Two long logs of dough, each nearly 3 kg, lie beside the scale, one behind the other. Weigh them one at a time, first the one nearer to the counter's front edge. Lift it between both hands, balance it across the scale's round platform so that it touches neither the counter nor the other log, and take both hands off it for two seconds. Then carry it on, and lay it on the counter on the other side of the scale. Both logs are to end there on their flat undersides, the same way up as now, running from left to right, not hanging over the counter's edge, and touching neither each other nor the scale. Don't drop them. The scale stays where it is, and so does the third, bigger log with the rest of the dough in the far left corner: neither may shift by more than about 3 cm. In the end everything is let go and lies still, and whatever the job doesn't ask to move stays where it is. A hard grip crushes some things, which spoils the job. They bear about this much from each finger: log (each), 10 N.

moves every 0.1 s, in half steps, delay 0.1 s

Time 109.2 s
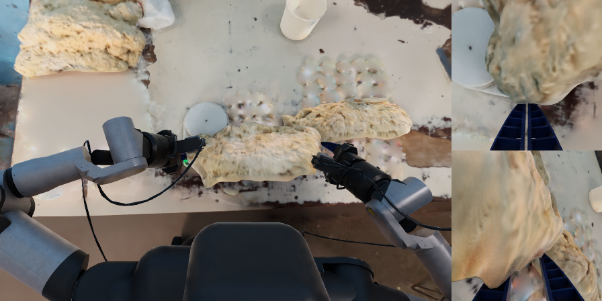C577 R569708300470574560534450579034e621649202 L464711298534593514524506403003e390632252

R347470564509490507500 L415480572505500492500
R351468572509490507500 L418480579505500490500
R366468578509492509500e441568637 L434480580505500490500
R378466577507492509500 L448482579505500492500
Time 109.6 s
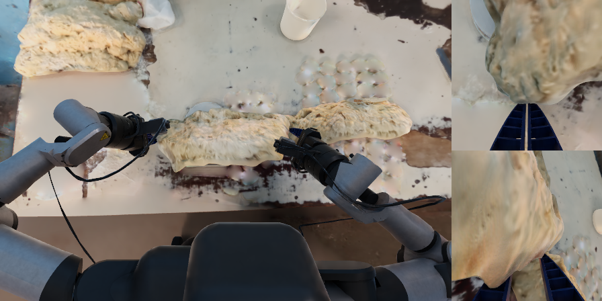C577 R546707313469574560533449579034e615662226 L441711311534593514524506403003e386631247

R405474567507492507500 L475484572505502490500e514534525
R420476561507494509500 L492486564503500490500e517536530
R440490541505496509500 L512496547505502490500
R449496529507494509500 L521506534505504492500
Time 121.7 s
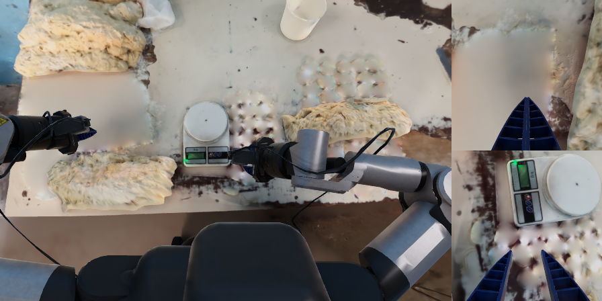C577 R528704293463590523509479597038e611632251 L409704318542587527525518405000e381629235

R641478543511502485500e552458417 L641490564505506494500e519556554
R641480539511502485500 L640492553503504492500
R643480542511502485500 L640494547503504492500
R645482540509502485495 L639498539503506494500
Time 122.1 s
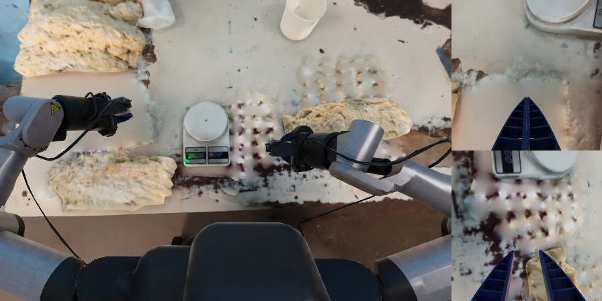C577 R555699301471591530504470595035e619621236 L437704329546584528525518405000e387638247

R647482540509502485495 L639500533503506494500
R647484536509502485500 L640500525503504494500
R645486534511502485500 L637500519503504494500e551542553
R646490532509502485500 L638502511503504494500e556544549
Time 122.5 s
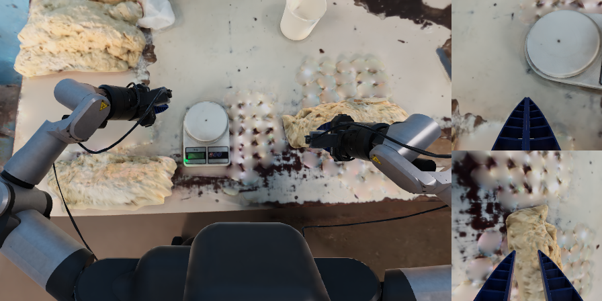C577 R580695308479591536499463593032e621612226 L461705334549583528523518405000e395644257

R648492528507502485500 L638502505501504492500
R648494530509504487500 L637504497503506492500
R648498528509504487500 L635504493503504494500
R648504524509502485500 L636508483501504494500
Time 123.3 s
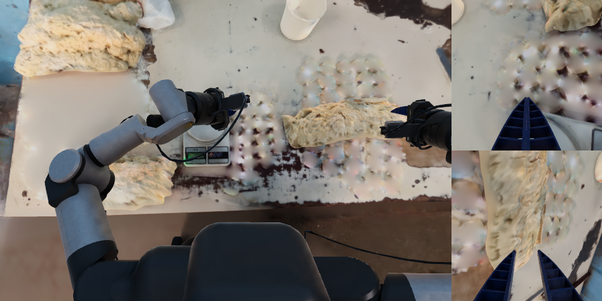C577 R637695320495586550486450585032e622613223 L517708329557577528522518404000e422657273

R617536513507502489500 L612512462
R595542511507502491500e508574521 L596512463500502496500
R582544508505502492500e504578518 L584512464e558528499
R558546501504502496500 L563514472500502498500e547526496
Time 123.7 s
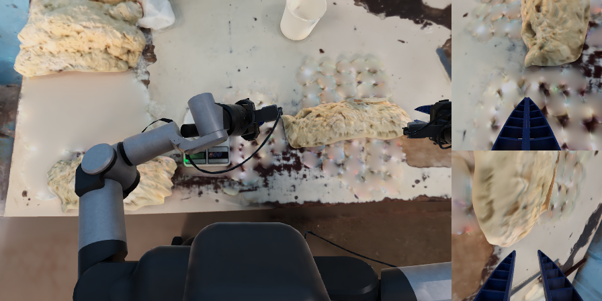C577 R657701324501584555481446582032e623624228 L537710323559576528521519404000e436661275

R544544498504502498500 L553512473
R524532500 L532512483498500498514
R516526498500502498500 L523508486500502498506
R506514501 L511506495
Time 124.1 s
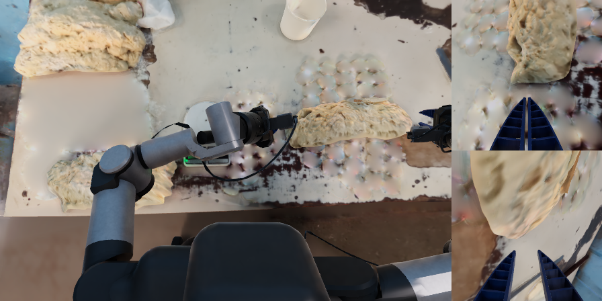C577 R663708324503582557481445581032e623632230 L545712319561575528520519404007e442664275

R502508498 L504506496
R502506496
R502504496
R500504496
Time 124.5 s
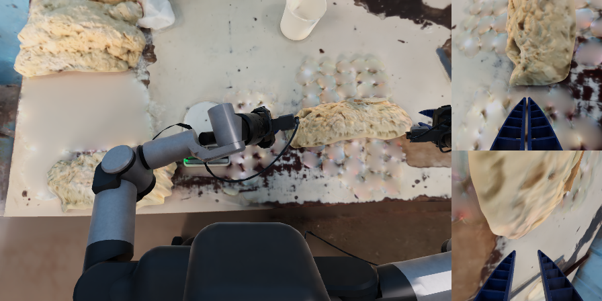C577 R663709324503582557480445581032e622633231 L545712318561575528520519404003e443664274

R500504498
R502504498
hold
hold
hold
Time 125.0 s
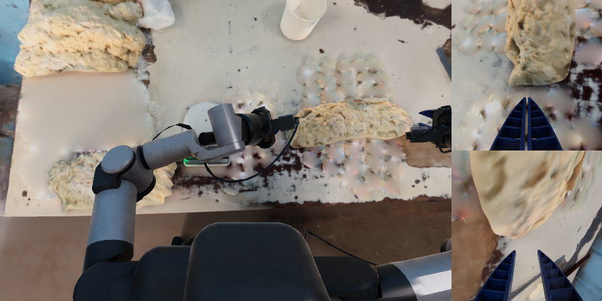C577 R664709324503582556480445581032e622634231 L545712318561575527520519404003e443665274

R498504502 L502502500
R498508504 L504506500
R497520510 L512518501
R498532518 L518530502
R492540523 L522538502
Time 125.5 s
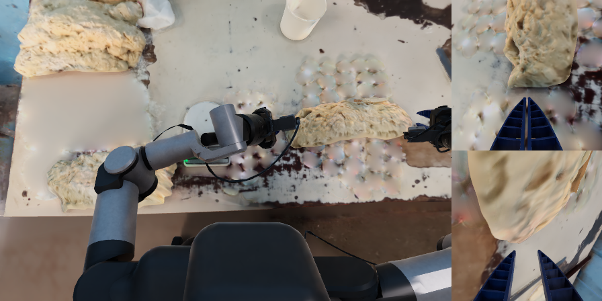C577 R663713326503583556480445581032e621636233 L548716319561574527521518404003e445666274

R488542523 L524538502
R486536521 L520534502
R486528517 L518528502
R487516511 L512520501
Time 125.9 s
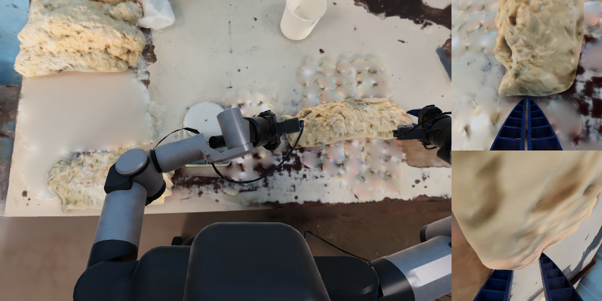C577 R661721329503583556480445581032e619642237 L552723319561575527521518404003e450668273

R485510505 L510514501
R488506503 L504512500
R490504501 L502510500e499490506
R492504501 L502512500e501488506
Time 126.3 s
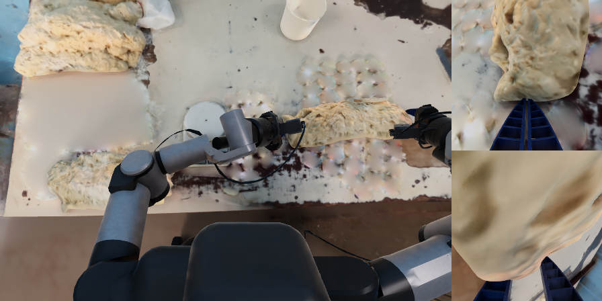C577 R660721330504582557480445581032e619642237 L554724319561574528521519404003e452668272

R492504501 L502514500
R486506503 L508508497
R500500500 L500500500
R500500500500500500500 L500500500
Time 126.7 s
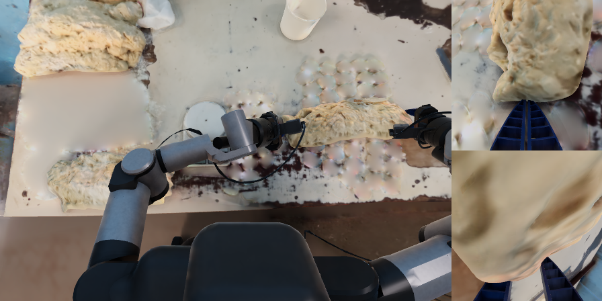C577 R660722330504583556480445581032e619642237 L553725320560575528521519404003e452667273

L494504501
L494502499
L494502499
L496502498
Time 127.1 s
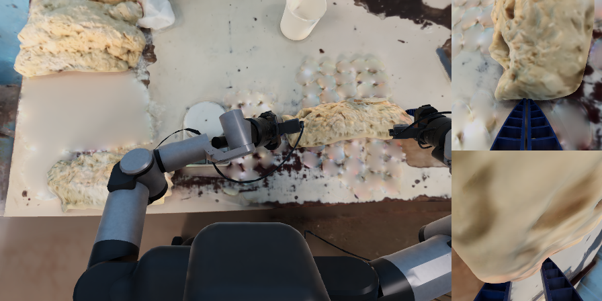C577 R660722330504583556481445582032e619642237 L553726320561574528520519404003e451667273

hold
hold
hold
hold
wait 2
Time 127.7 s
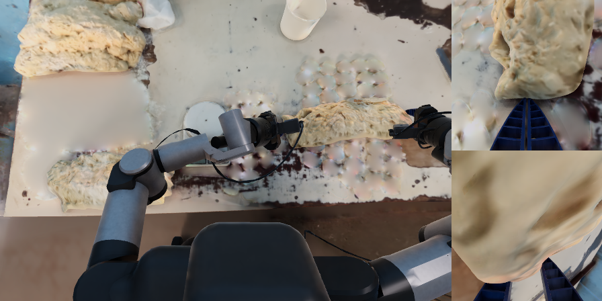C577 R660722330504582556481445581032e619642237 L552726320561574528521519404003e451667273

L504500498
R498500500500498502500 L508500497498498500500
R492502501 L515498493
R486504503500498504500 L517494492500502498500
R476508504499496506500 L521490492
R467510507499496508500 L525486488501504494500
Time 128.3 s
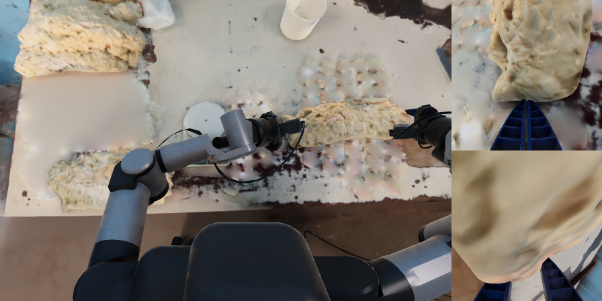C577 R660722330504582556480445581032e619642237 L554726319561575527521517404002e452667273

R469508509501496506500 L529480489501504492500e505486507
R471504511501496506500 L531474491501504490500e505484509
R471502511501496506500 L531466491503504490500
R471500513501496508500 L533460491503504490500
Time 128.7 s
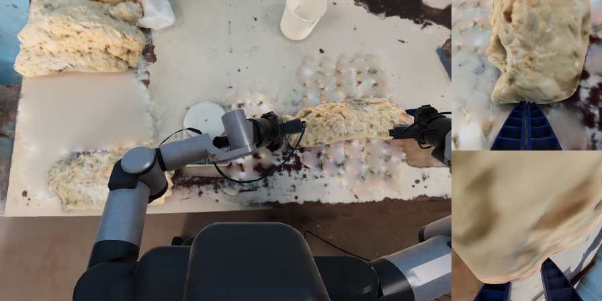C577 R660722330504582557480445581032e619642237 L554725319561574527522517404002e452666274

R467502511501496508500 L531460493503506490500
R463504509501496510500 L527460494505506490500
R452504499501498514500 L516462496503506490500
R442506493498502518500 L508464497503508490500
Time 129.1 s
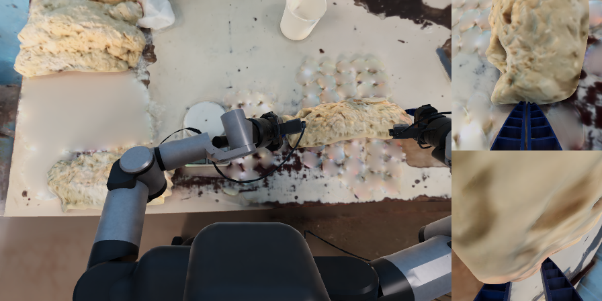C577 R658721330502582558483444581032e620641235 L553725319561575526520517404002e450665274

R430508479498504524500 L496464498503510490500e471484509
R422508471497506528500 L490462499505514488500e463484509
R415508464497508532500 L486462501505516488500
R411506463497508532500 L484462500503514488500
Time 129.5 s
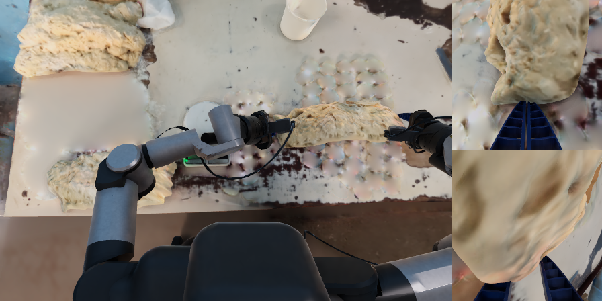C577 R647721323493581558502442582032e623636228 L542725320563575521512517402002e441663275

R409506461499508532500 L484462500503512488500
R409504461499508534500 L484464502503512488500
R407504459499510534500 L484464500503514488500
R407502461501510532500 L484464500503514488500
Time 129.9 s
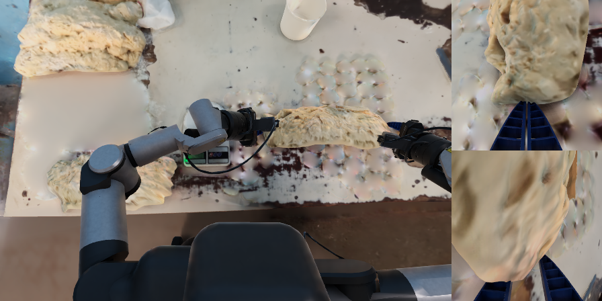C577 R635721316484578560523444579032e625630220 L531725321564575516504518402002e432662274

R407500461501506532500e503484464 L486464501501512488500
R411500463499504530500e503490466 L490466501501510490500
R422498471500504526500 L502466502503508490500
R432498477500500520500 L508466501503508488500e495508493
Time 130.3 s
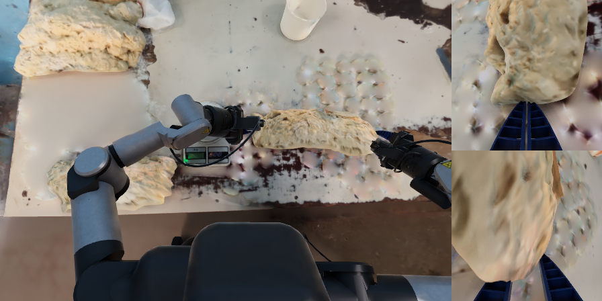C577 R625722310477574563538447576031e625627215 L523725321565575512497518402002e427662273

R445498485501496514500 L518472498501506488500e501512494
R455500490499496510500 L524476496499502490500
R469502493499496506500 L522484496501500494500
R477504492498494504500 L515492495500500498500
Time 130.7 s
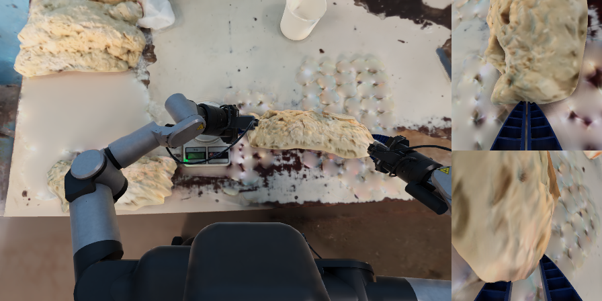C577 R624722308476573564540448575031e625626213 L522725322566575511498517401002e426663272

R487502493498496504500 L508494499
R497502494498498502500 L502496504502502500500
R509500495 L491492505
R518498496498496500500 L483488508500500502500
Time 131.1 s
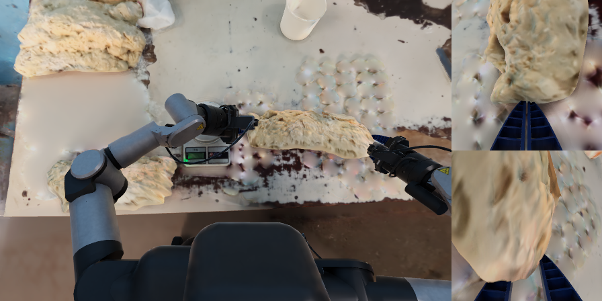C577 R624722308475574563540449576032e625627214 L521725321565575511497517401002e426662272

R524498502494486495500 L483484508499498506500
R525498508491478491500 L487484509499498510500
R524496518487472491500 L491484507497500514500
R520494524483466490500 L493482509494500518500
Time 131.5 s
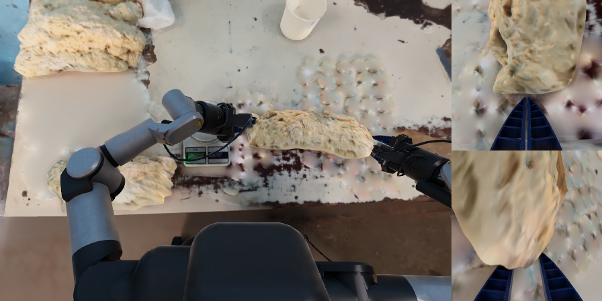C577 R626723307468580551526455586032e624631219 L517723322560580509497513401002e426659274

R513490529485466491500 L501480508494500518500
R509490531487466491500 L506480505497500516500
R506492525491474493500 L506486503497500512500
R504492522496484496500 L508488505497500508500
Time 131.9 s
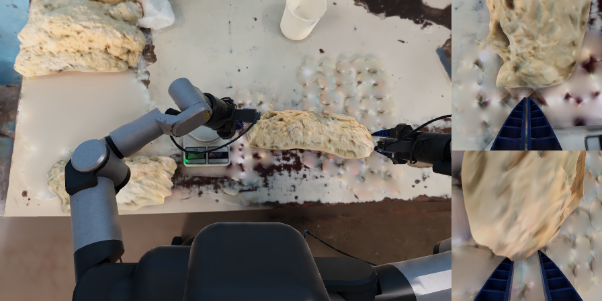C577 R628722310463587533502465594032e622639231 L516721322550587505496508400002e431654277

R505496511498492498500 L508492503
R506498505 L508492503
R506500501 L504496502
R506502499 L506494503
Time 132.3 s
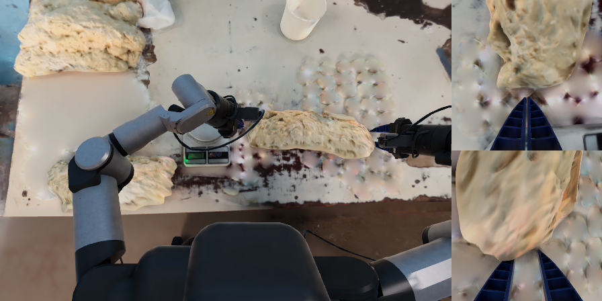C577 R628722312462587531498466594032e620641236 L516721322548588504496507400002e433653278

R506502499 L506494503
R506500499 L506494503
L504496502
hold
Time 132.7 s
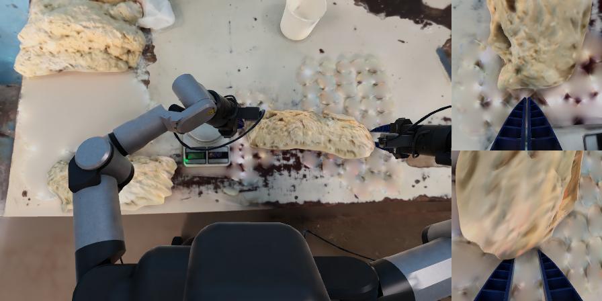C577 R628722312463587531498466594032e620641236 L517720323548588505496508400002e433653278

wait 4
R498502502 L504504498
R494504503 L506506499
R483506506 L510514497502498500500
R475506508500498498500 L514522497
R478504502 L513524495
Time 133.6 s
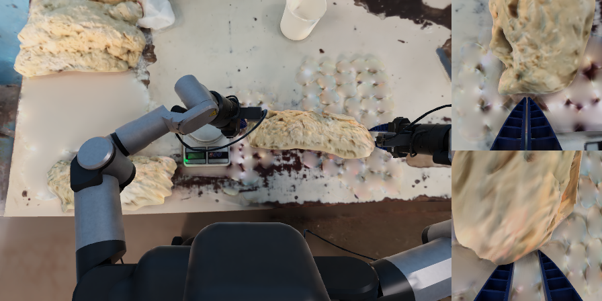C577 R625723313463588531498466594032e620640236 L520722322549587505497508400002e434654278

R484502500 L508518497
R488502499 L502516500
R490502499 L500516502
R492502499 L500518500
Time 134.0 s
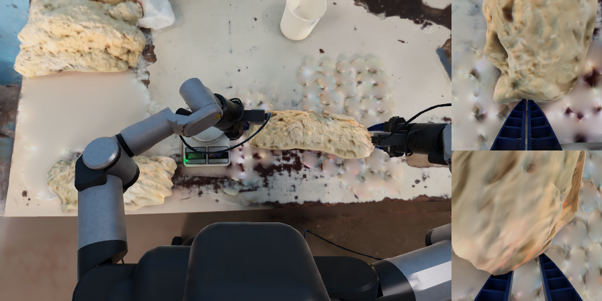C577 R624723313464588531497466594032e621640234 L522723322549587505497508400002e436655278

R492500499 L500520500
R488500501 L508518497
R484500502500498504500 L515514495502500500500
R474500504499496508500 L523510490502504496500
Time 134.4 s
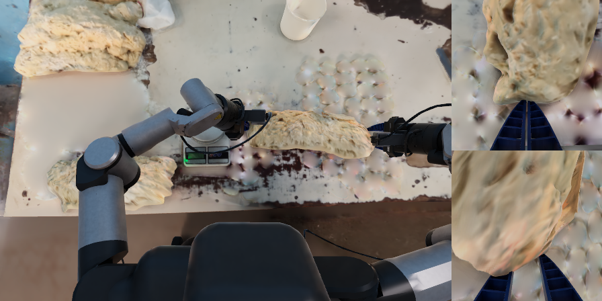C577 R624723313464588531497466594032e621640234 L522723322549587506498508400002e436655278

R463500505501496510500 L533506487503506494500
R465494509501496508500 L537502489501504492500
R467490513503496508500 L539496490501502492500
R466484515503496508500 L541490490501502492500
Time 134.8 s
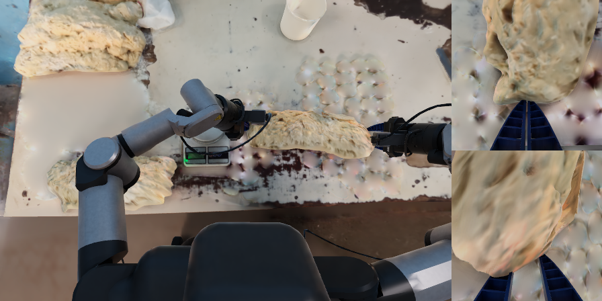C577 R624723313464588531497466594032e621640234 L522723322549587506498508400002e436655278

R466478517505498509500 L543482492503504490500
R468470515505498509500 L543472492503504490500
R468462515503496508500 L541462492503504490500
R464458517503496508500 L535454491503506490500
